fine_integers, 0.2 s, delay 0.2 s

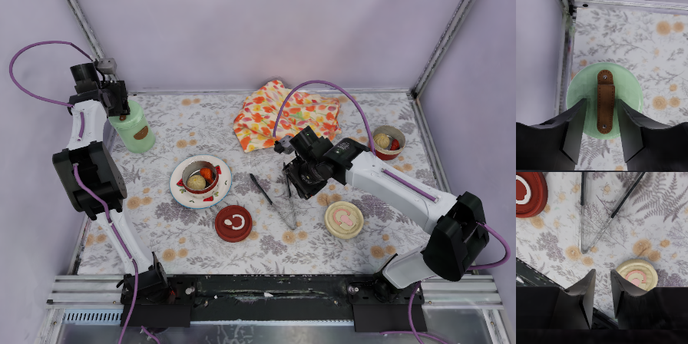R 235 -90 157, 31 29 -91, 68 -74 0, 22. L 523 468 180, 76 7 -65, 8 -100 -2, 40. Camera -176 19 937, 52 2 -86, 0 -100 -2
23540,-9022,15712,-27208,-10620,-5996,2183,52307,46839,18018,-28030,-984,-12964,3988

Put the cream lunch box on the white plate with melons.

23542,-9033,15719,-27208,-10621,-5997,2246,52150,46778,16380,-28094,-958,-12832,3996
